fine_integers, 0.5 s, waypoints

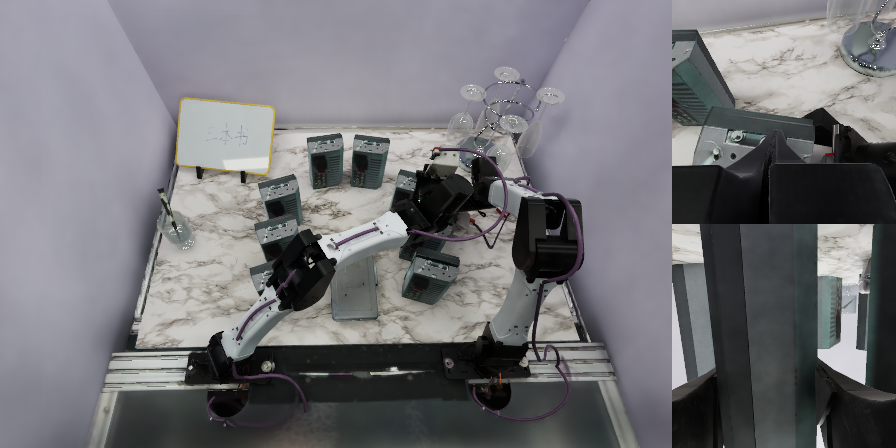R 413 -176 95, 24 75 -61, -95 31 1, 59. L 410 -180 193, 96 -14 -25, -15 -99 -1, 0. Camera -146 61 940, 50 -1 -87, -2 -100 1
41304,-17645,9536,-13576,18829,6802,5910,41048,-18004,19320,24118,-1922,18769,0

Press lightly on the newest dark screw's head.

41281,-17644,9537,-13579,18828,6812,4834,41117,-17935,19054,24129,-1916,18772,0
